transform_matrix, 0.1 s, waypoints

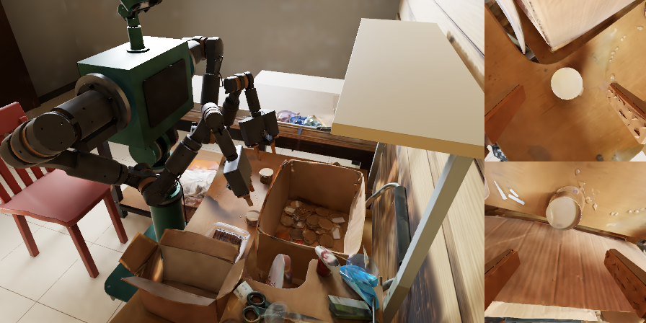R 390 -79 170, 37 8 -93, -26 97 -2, 63. L 373 153 180, 34 -19 -92, -55 -83 -4, 62. Camera 631 -813 826, -28 78 -56, 94 34 0
right matrix: -0.894 -0.260 0.365 0.390 -0.248 0.965 0.081 -0.079 -0.373 -0.018 -0.927 0.170; gripper: 0.063
left matrix: 0.758 -0.555 0.343 0.373 -0.524 -0.831 -0.186 0.153 0.389 -0.039 -0.921 0.180; gripper: 0.062

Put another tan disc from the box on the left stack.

right matrix: -0.893 -0.264 0.363 0.391 -0.250 0.964 0.086 -0.079 -0.373 -0.014 -0.928 0.170
left matrix: 0.753 -0.557 0.350 0.373 -0.523 -0.830 -0.194 0.154 0.398 -0.037 -0.917 0.190; gripper: 0.063
